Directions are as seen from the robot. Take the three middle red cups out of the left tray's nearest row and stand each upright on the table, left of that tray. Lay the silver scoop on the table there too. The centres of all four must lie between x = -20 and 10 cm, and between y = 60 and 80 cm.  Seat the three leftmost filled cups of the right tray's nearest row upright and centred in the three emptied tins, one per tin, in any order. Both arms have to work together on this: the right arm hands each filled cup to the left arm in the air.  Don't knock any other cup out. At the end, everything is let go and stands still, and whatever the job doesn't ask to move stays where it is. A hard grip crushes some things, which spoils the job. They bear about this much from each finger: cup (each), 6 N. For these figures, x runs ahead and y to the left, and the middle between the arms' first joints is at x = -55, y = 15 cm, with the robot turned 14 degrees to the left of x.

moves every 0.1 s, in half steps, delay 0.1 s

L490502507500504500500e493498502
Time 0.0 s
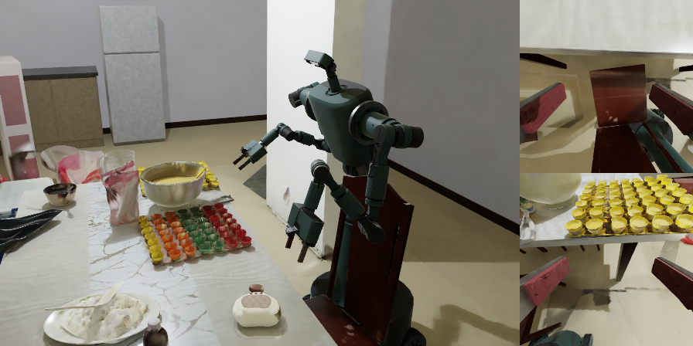C520 R472691794425560471467505594086e585679847 L530698594472595490464499593086e597684610

R498496503 L461504526503512500500e472494507
R498496503 L424504553506524499500e445486514
R498498503 L397498581506534499500e422476522
R498498503 L378490602504542501500e407466529
R498498503 L372482617503548500500e399454533
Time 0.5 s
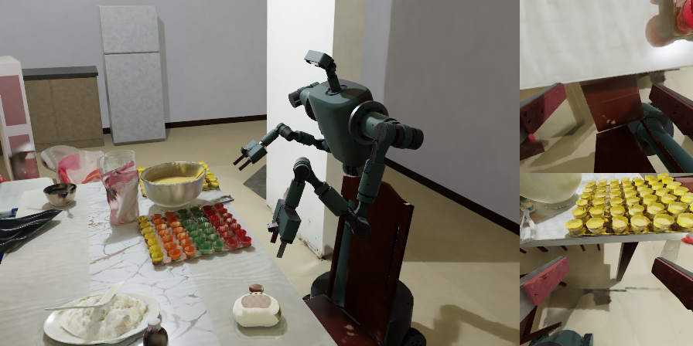C520 R472691794425560471467505594086e585679847 L512699608472596500485496599086e585680613

L378472624500550500500e397444536
L385462627496550502500e403436538
L405460616495546504500e417436536
L427462600493538502500e432440532
L449470574493528502500e450450525
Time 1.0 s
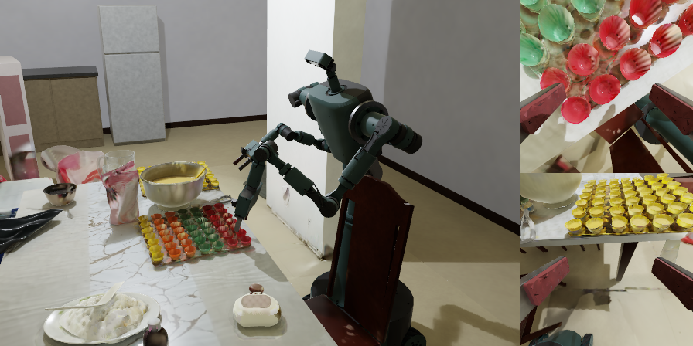C520 R472691794425560471467505594086e585679847 L483692640474596511530498595086e561666623

L471482540496516502500e472472514
L491492516e490488507
hold
hold
hold
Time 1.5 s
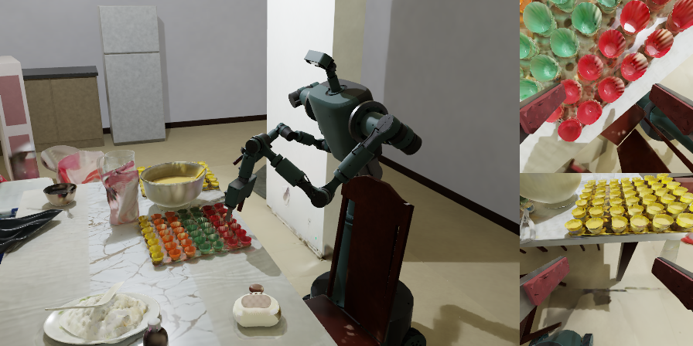C520 R472691794425560471467505594086e585679847 L477688648474596511540500592086e555661626

hold
L503510500500498500461
L505518504500498500461
L506520505500500500476
L506522505500500500494
L506522505
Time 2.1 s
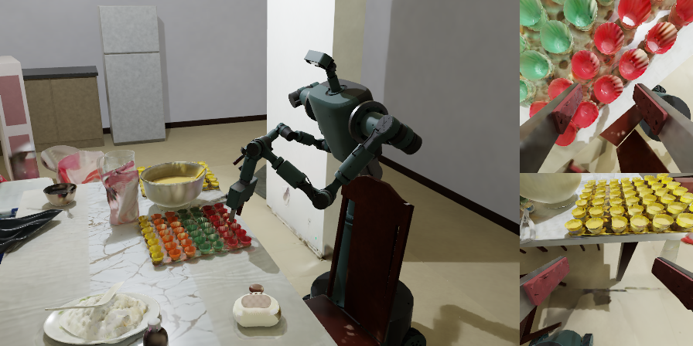C520 R472691794425560471467505594086e585679847 L478692649474596511540500592051e556662626

L505522504
L503522502
L503522500498498499500
L501522498
L500520500
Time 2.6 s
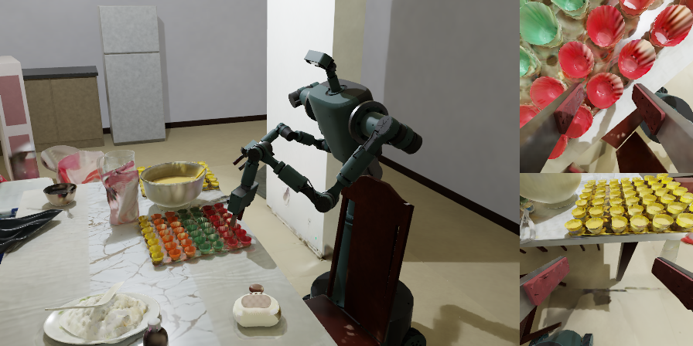C520 R472691794425560471467505594086e585679847 L479697650474596511540500592049e559665627

L500518500
L500518500
L501512498500500500486
L501502498500500500486
L500500500500500500494
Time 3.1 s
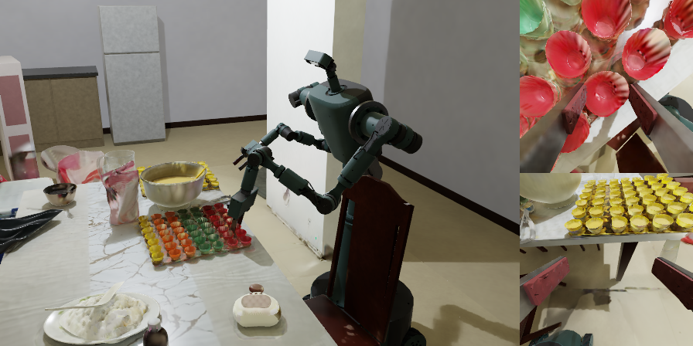C520 R472691794425560471467505594086e585679847 L479701650475596510539501592040e560667627

hold
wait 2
L500488500
L500478500
L500474500
L500474500
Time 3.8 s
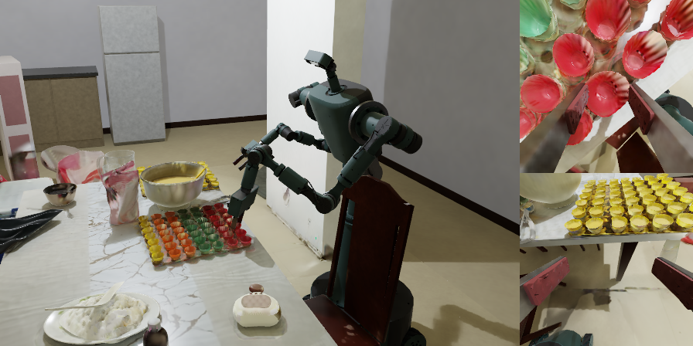C520 R472691794425560471467505594086e585679847 L479699650475596510540501592038e559666627

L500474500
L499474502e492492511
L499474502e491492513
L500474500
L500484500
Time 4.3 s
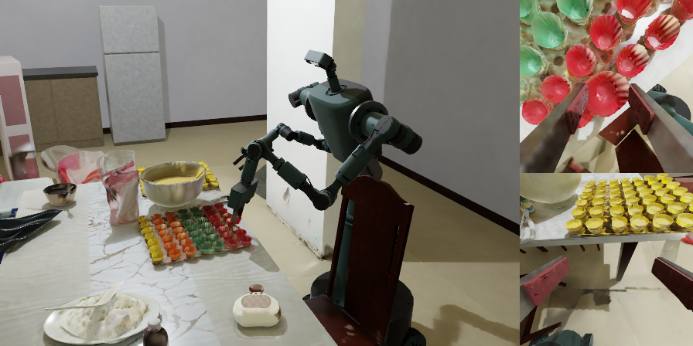C520 R472691794425560471467505594086e585679847 L479692650475596510539501592038e557663628

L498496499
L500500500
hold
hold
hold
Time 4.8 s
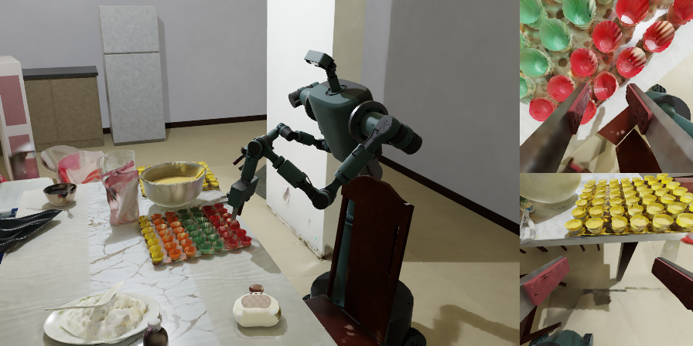C520 R472691794425560471467505594086e585679847 L479691650474596510539501592036e556663628

L498500499500490500500
L500500500498480499500
L500502500497472498500
L499502502495466496500
L497502500495466496500
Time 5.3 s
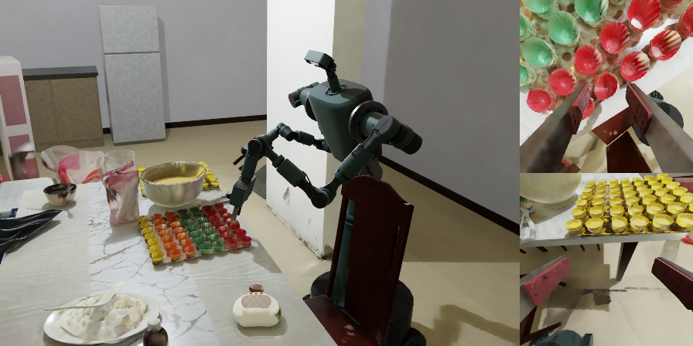C520 R472691794425560471467505594086e585679847 L479690650474597504523502597036e556663631

L500502500497466498500
L500502500497466498505
L499502502495466496505
L498500499495466496500
L498500499497466498500
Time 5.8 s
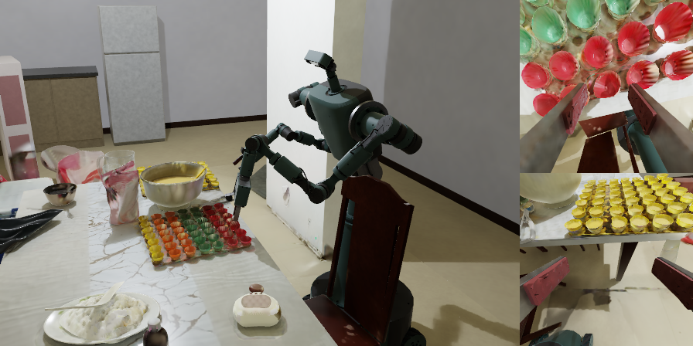C520 R472691794425560471467505594086e585679847 L479692649478597492490506599041e554661639

L500500500497464498500
L500502500495464496500
L499500502495466496500
L499500502497466498500
L500500500497466498506e491478533
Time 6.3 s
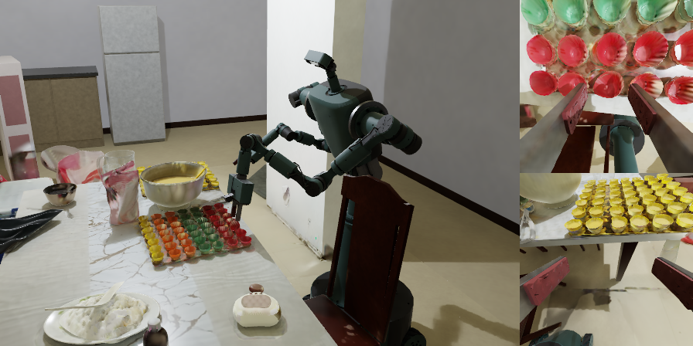C520 R472691794425560471467505594086e585679847 L479692649486597482455510588041e551656646

L498500499495466496506e491474533
L499500502495466496500
L499498502497466498500
L499498502497464498500
L498500499495466496500
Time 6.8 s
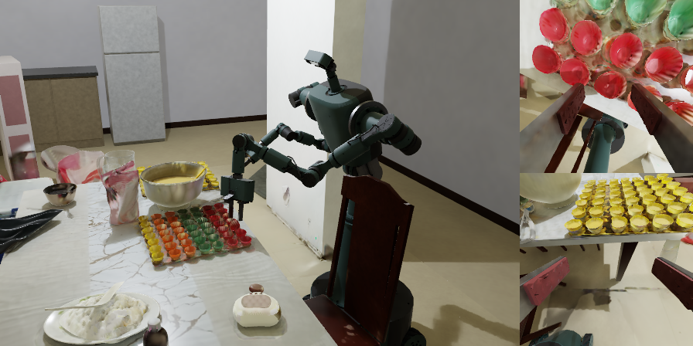C520 R472691794425560471467505594086e585679847 L479693649496597475431515570046e549650652

L498500499497474498500
L498502499498480499500
L498502499498488499500
L500502500
L499502502
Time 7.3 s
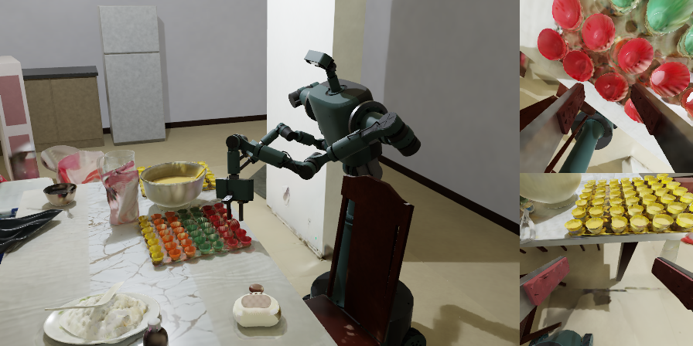C520 R472691794425560471467505594086e585679847 L479693649503596473419518555046e546644654

L500504500
L500504500
L500506500
L501506498
L501506498
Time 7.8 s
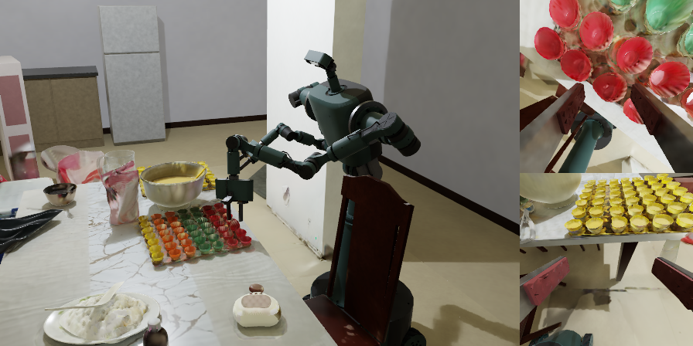C520 R472691794425560471467505594086e585679847 L479694649503596473419518555046e546644654

L500504500
L498504499
L498504499
L501504498
hold
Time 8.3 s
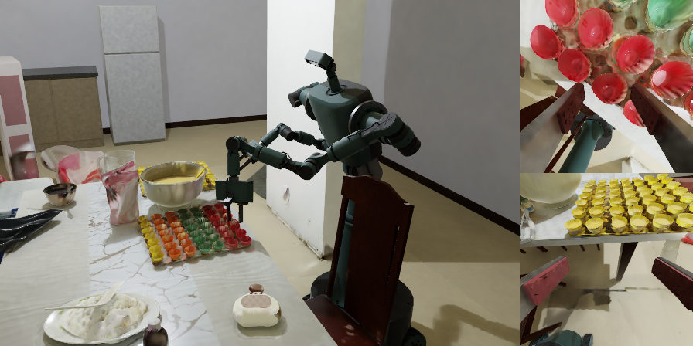C520 R472691794425560471467505594086e585679847 L479695649503596473419518555046e546644654

hold
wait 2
L500504500505496506500
L500506500510494510500
L503508500506496505500
L500508500506498505500
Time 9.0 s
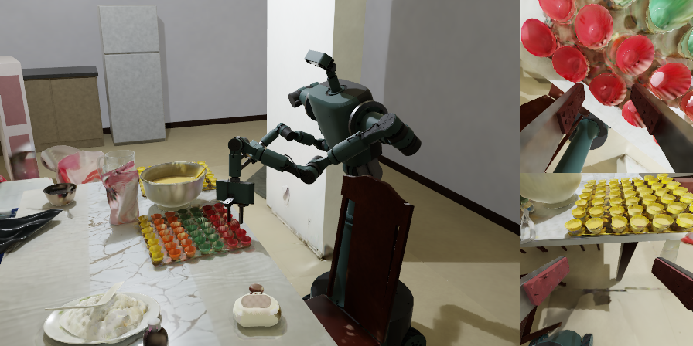C520 R472691794425560471467505594086e585679847 L478696649499597477417512554046e548648653

L499506502510498507500
L500508500510496507500
L501508498505498504500
L503506500
L500504500502500501500
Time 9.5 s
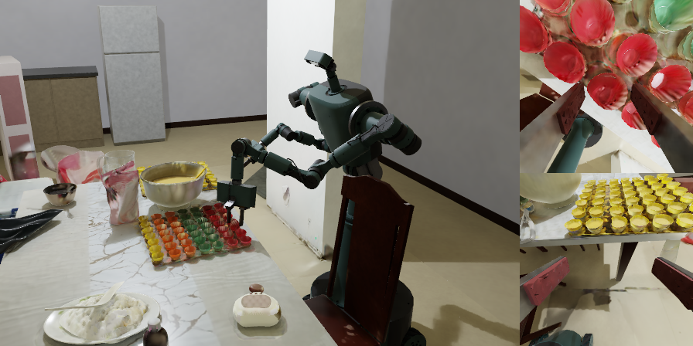C520 R472691794425560471467505594086e585679847 L478698649495598483415505552046e550652653

L500504500
L500506500
L500504500
L500504500
L500506500
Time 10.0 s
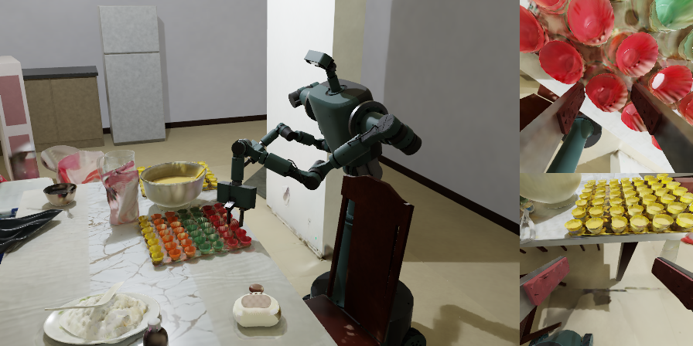C520 R472691794425560471467505594086e585679847 L478698649494598483415504552046e551653653

L500504500
L500504500
L500506500
L500504500
L500502500502498501494
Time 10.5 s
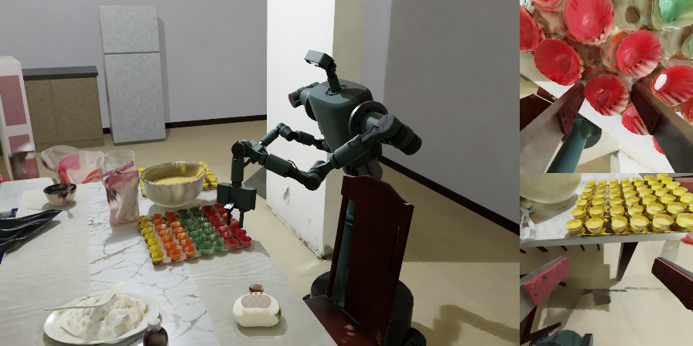C520 R472691794425560471467505594086e585679847 L478700649494598483415504552046e551653652

L500502500502498501494
L502500501
hold
hold
hold
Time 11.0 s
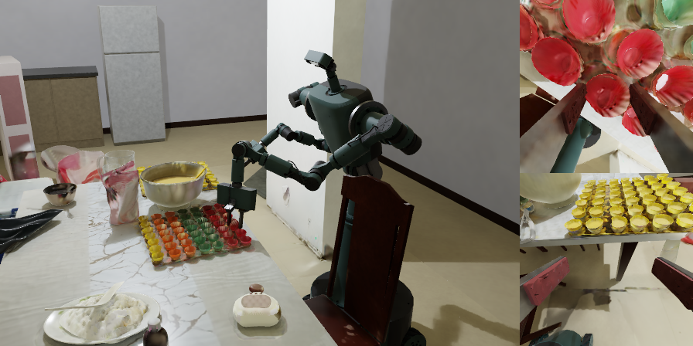C520 R472691794425560471467505594086e585679847 L478700649494599484415503552042e551653652

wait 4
L500496500
L500492500
L498496499
hold
hold
hold
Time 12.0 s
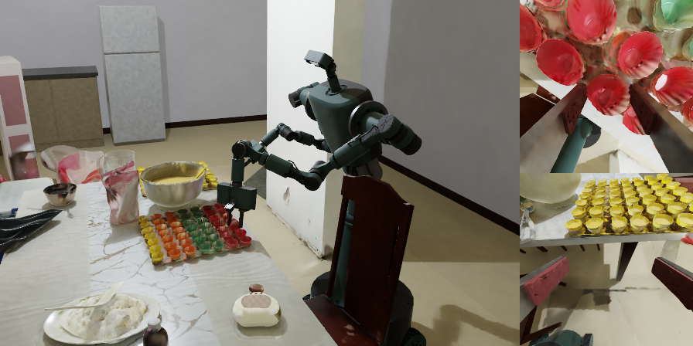C520 R472691794425560471467505594086e585679847 L478699648494599484415503552042e551653652

hold
L500504500
L500508500
L500506500500500500494
L502502501500500500494
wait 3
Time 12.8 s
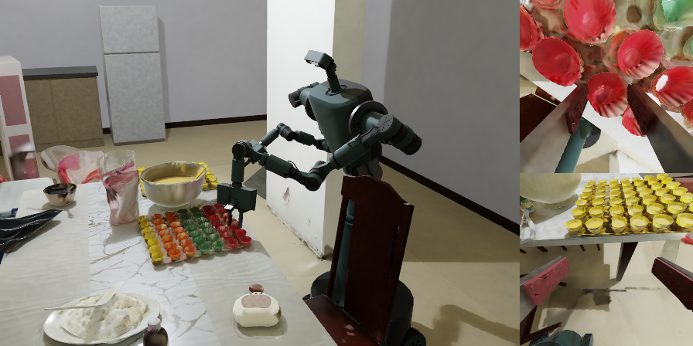C520 R472691794425560471467505594086e585679847 L478700649494599484415503552038e551654652

L500490500
L500480500
L500476500
L498474499
L498474499
L500476500
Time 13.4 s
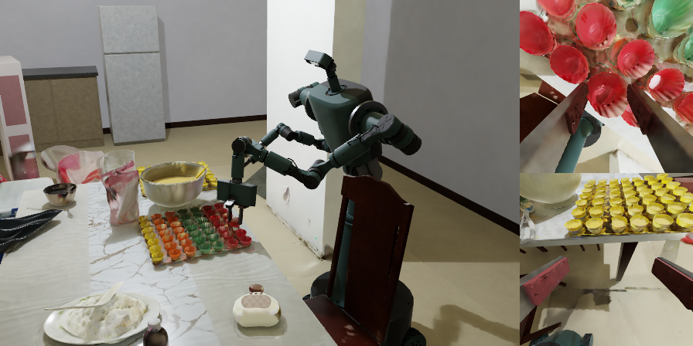C520 R472691794425560471467505594086e585679847 L478695648494598483414504551038e550652652

L499474502
L499474502
L500486500
hold
hold
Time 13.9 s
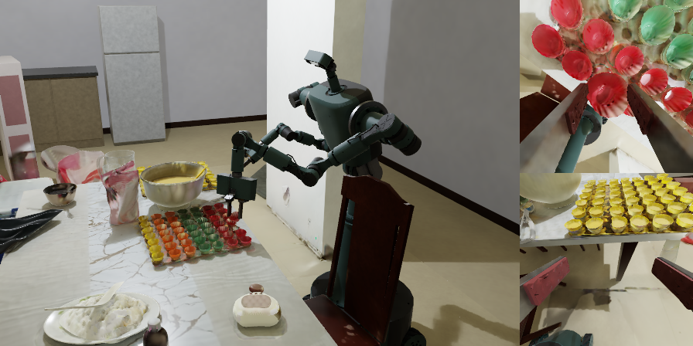C520 R472691794425560471467505594086e585679847 L478690648494598483414504551038e549650652

hold
L497500490499500502500e500502493
L494504464495496506500e503514475
L490508429492490511500e508528449
L490508401488488516500e514540426
L496508383486490519500e524548409
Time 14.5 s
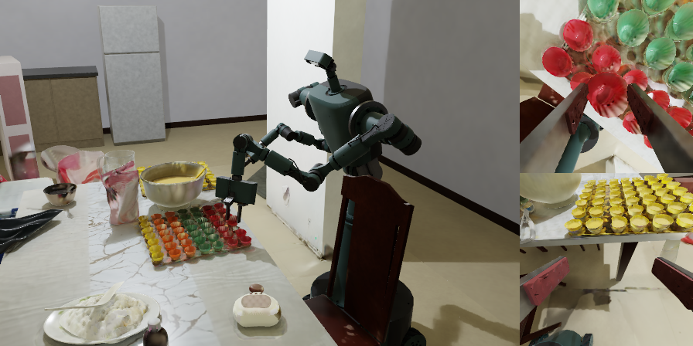C520 R472691794425560471467505594086e585679847 L477691638489597479412500547038e551654644

L506508373483492523500e536552393
L516508376481496523500e548550379
L530508388480502520500e559540375
L541506403481508516500e566530375
L551512426483512510500e571518383
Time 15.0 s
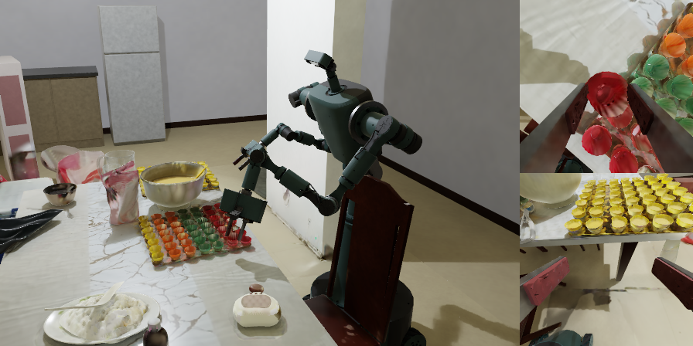C520 R472691794425560471467505594086e585679847 L480691607470588464412489546038e562665616

L561518443485514507500e574508388
L567522460489516502500e573498400
L568522475492518497500e567490415
L562522486496516495500e557488432
L550518492498510496500e544488450
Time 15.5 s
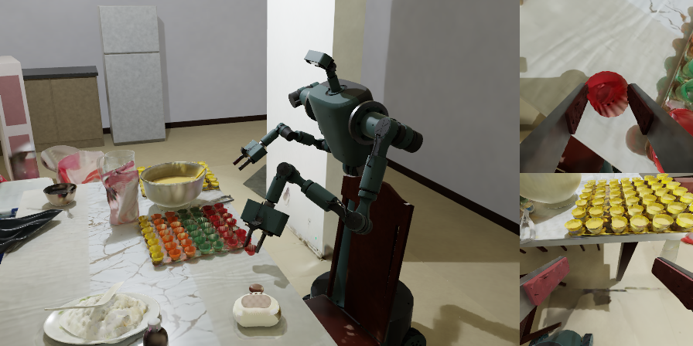C520 R472691794425560471467505594086e585679847 L496696596461583460420491559038e579666590

L530510497500506497500e524492473
L512504497e510496490
hold
hold
hold
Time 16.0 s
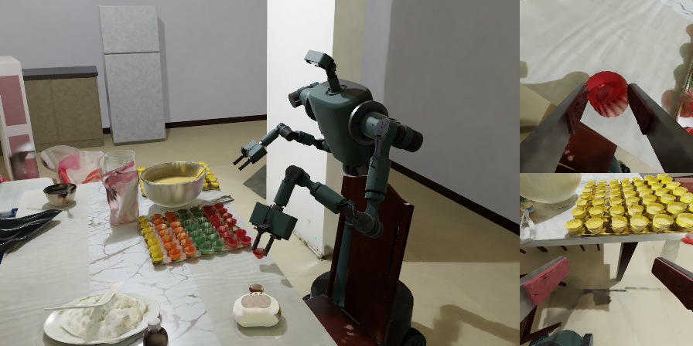C520 R472691794425560471467505594086e585679847 L501698595461584461422493562038e585665584

hold
L500508500
L500516500
L500518500
L500516500e509522521
L500512500e508526523
L500510503
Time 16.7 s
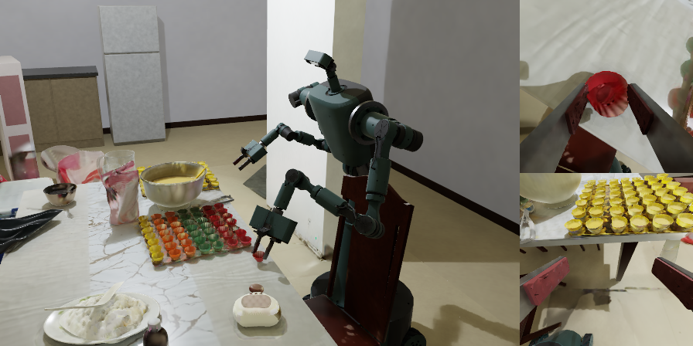C520 R472691794425560471467505594086e585679847 L501701596461584462423492563038e587667585

L502506501500498500510
L500502500500500500510
hold
hold
hold
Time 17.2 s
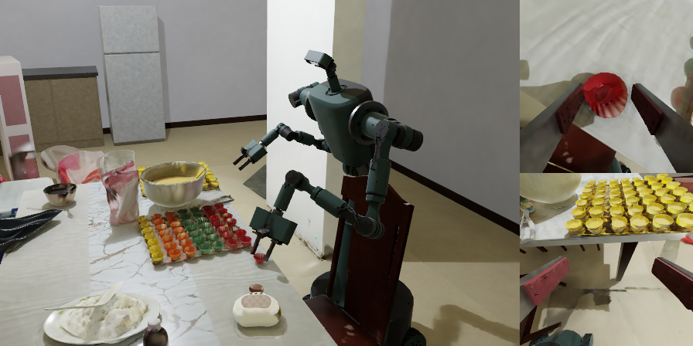C520 R472691794425560471467505594086e585679847 L501702596461584462422492563047e587669587

hold
L500492500
L500482500
L501480498
L500480500e495506511
L500480500e492506514
L500480500
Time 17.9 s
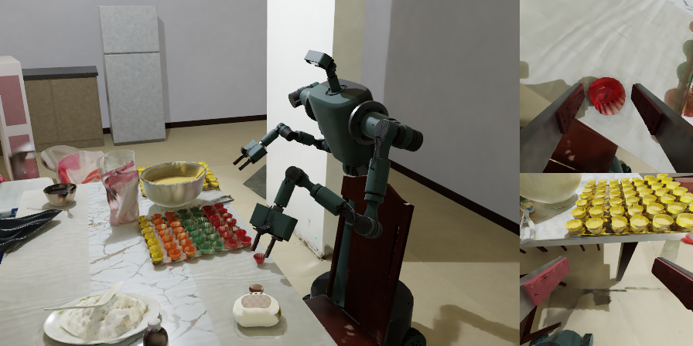C520 R472691794425560471467505594086e585679847 L501698596461584462422493563047e586669587

L500480500
L500480500
L500490500
hold
hold
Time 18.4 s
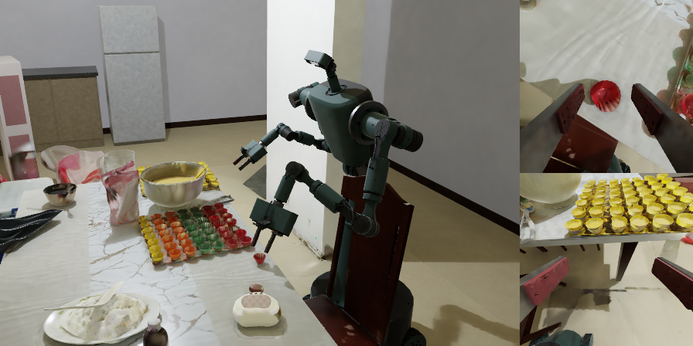C520 R472691794425560471467505594086e585679847 L501694595461584461422493562047e584668588

hold
L496500502e496500505
L491500509498504499500e492504511
L484500515498510496500e486506519
L476502522499516492500e477506528
L470502530500520490500e473508537
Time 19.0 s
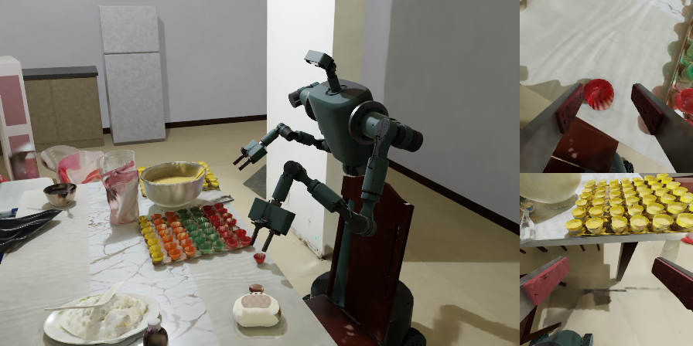C520 R472691794425560471467505594086e585679847 L499694598461584463426495567047e582669591

L466500537500524490500e469508546
L461502546498528489500e464508553
L459502557499532487500e459504559
L458500564501536486500e457502565
L456498570502538487500e456498570
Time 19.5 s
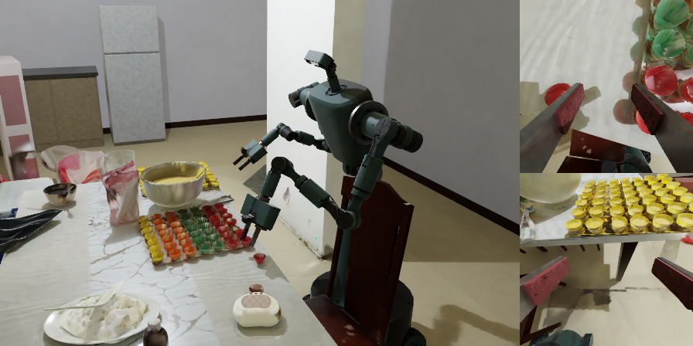C520 R472691794425560471467505594086e585679847 L489695610463589472447505585047e573671605

L458498578503542485500e457494575
L461496583503544485500e459490577
L466494587504544488500e463486574
L469492594505546489500e467484572
L473490594504546491500e470480572
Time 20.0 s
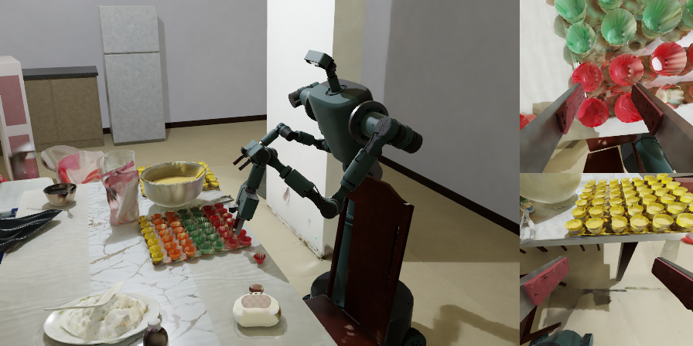C520 R472691794425560471467505594086e585679847 L479694631467594489487507599047e562668624

L480488592506544492500e473478567
L485488585505542494500e478478561
L487486582505538496500e482478556
L491488573505532496500e485480548
L495490558505528496500e489482539
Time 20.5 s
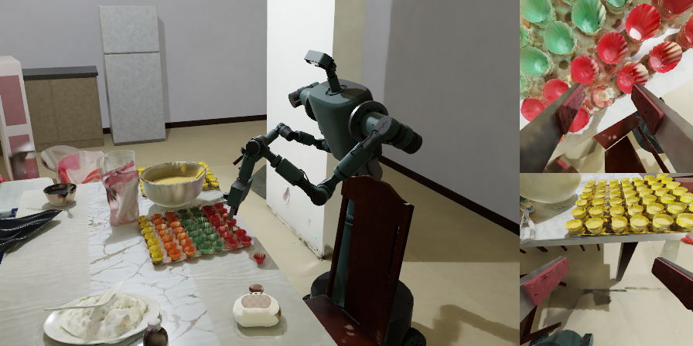C520 R472691794425560471467505594086e585679847 L475692654472596505527503596047e556663640

L497492542504520498500e493486527
L498494526503510500500e495492516
L500496510e498498506
hold
hold
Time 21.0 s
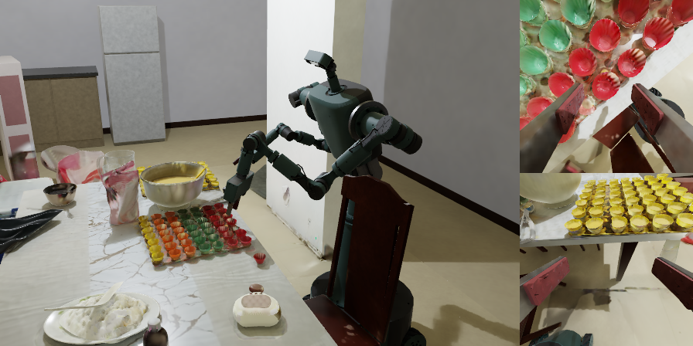C520 R472691794425560471467505594086e585679847 L475690662474596510539500592047e555660646

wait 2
L500510500
L500520500
L500522500
L500524497
L500524497
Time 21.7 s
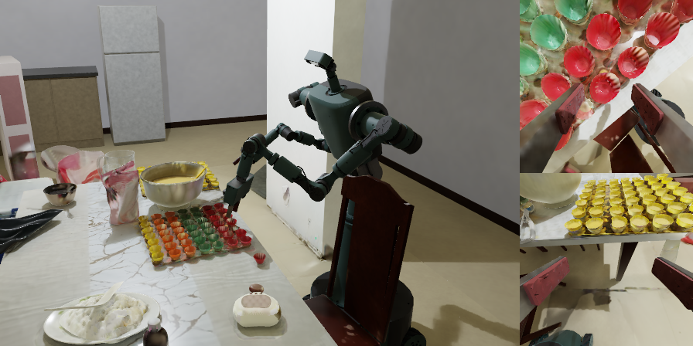C520 R472691794425560471467505594086e585679847 L474694662474596511539500592047e556662645

L500522500
L500520500
L500520500
L500520500
L501518498
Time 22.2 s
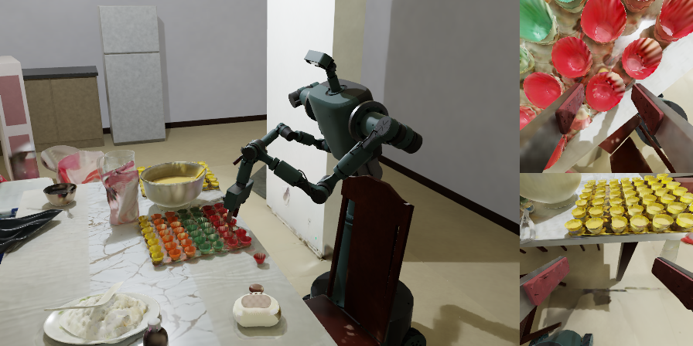C520 R472691794425560471467505594086e585679847 L474699662474596511539499592047e557664645

L501510498498502499488
L500504500498502499488
L500500500500500500494
hold
hold
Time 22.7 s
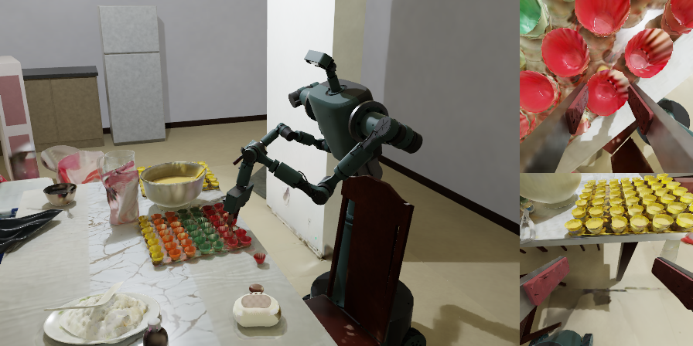C520 R472691794425560471467505594086e585679847 L475702662475596511539500592037e558664645

hold
L500490500
L500478500
L500474500
L500474500
L500474500
L499474502
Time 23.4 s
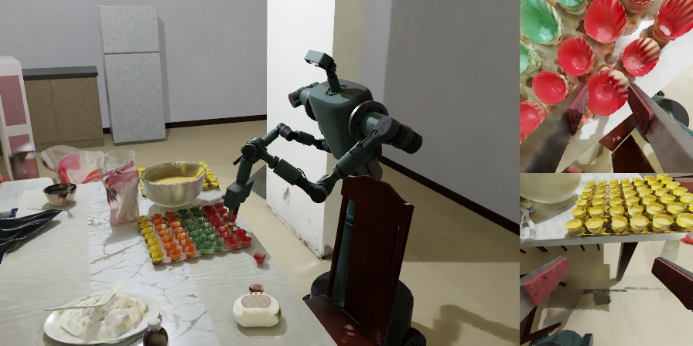C520 R472691794425560471467505594086e585679847 L475696661475596510540501592037e556662645

L499474502
L500474500
L500474500
L500474500
L500486500
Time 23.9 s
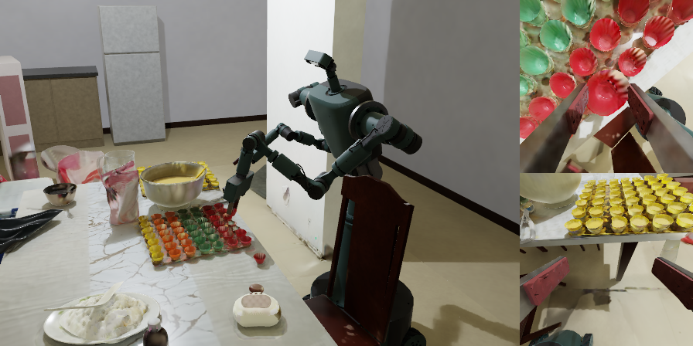C520 R472691794425560471467505594086e585679847 L475690661475596510540501592037e554660645

hold
hold
hold
L498502472500490500500e503504492
L502510395501466498500e510514470
L514518307501438498500e518524444
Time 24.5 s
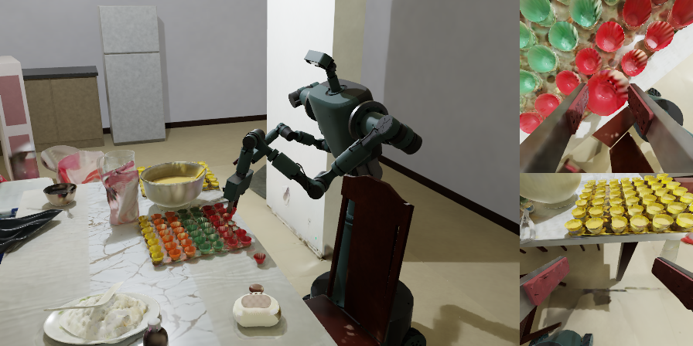C520 R472691794425560471467505594086e585679847 L475689656475596510533499594037e554660643

L537520250500420500500e526530427
L562512246497418500500e527526426
L572504283497428500500e526518437
L554500361497454500500e517510460
L523500448500482500500e506504485
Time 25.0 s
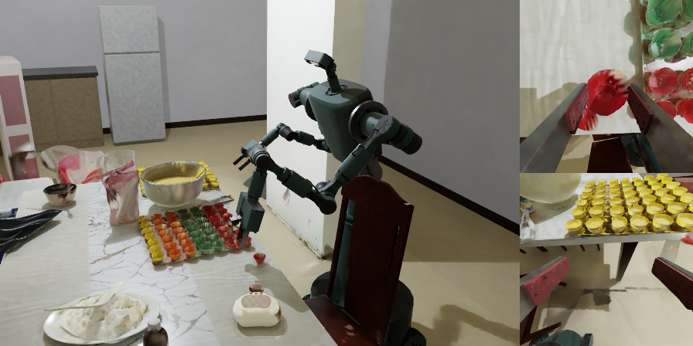C520 R472691794425560471467505594086e585679847 L487692598474596491468501595037e560666628

L504500491
hold
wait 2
L500510500
L500520500
L500526500
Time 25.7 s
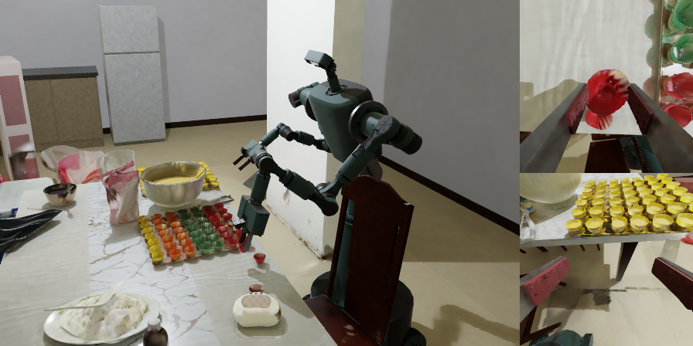C520 R472691794425560471467505594086e585679847 L488692594474596490464500593037e561666626

L500526500
L502524501
L503524500
L501524498
L500522500
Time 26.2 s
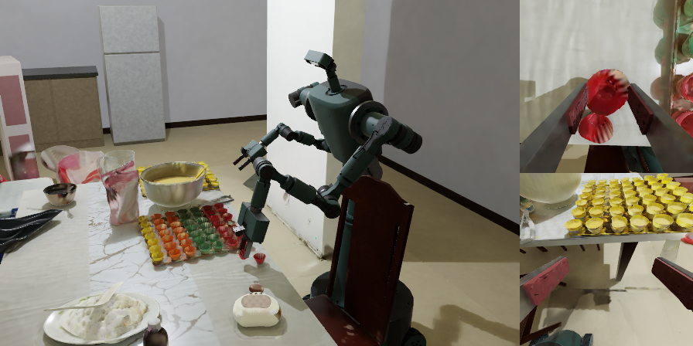C520 R472691794425560471467505594086e585679847 L488699595474596490464500593037e564669627

L500516500
L500512500
L500512500
L502508501500500500511
L500502500500500500511
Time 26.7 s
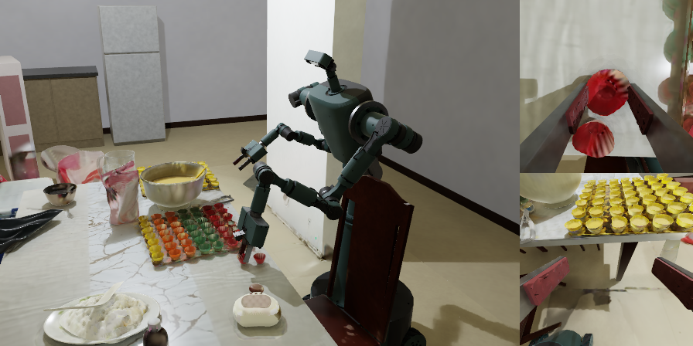C520 R472691794425560471467505594086e585679847 L488703595474596490464500593040e565670627

hold
hold
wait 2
L501490498
L501478498
L500474500
